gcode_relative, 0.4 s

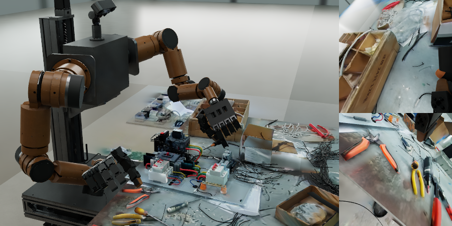R 338 -553 111, 79 -1 -61, 0 100 -2, 150, tips -94 -46 167, -184 -207 115, -160 -231 111, -37 -90 44, -19 -109 35. L 529 67 61, 9 36 -93, 92 -38 -6, 0, tips -103 83 140, -97 113 140, -45 73 86, -37 91 43, -19 109 35. Camera 902 -1674 849, -32 88 -34, 94 35 0

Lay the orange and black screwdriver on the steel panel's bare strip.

T2 G91 G1 X-15.5 Y-54.4 Z-10.5 A-0.2 B1.5 C7.2 S0.0
